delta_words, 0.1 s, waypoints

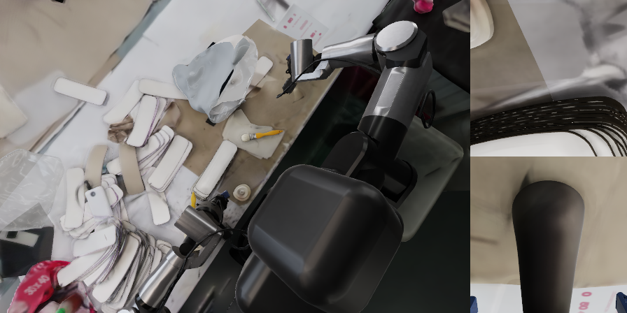R 284 911 529, 28 86 42, -84 0 55, 76. L -81 912 -22, 6 97 22, -80 18 -57, 95. Camera 1037, 0 99 16, 100 0 0

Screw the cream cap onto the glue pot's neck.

R right 0 tipaway 0 L right 20 down 10 away 5 tipnear 3 ccw 8 tipright 1 open 1
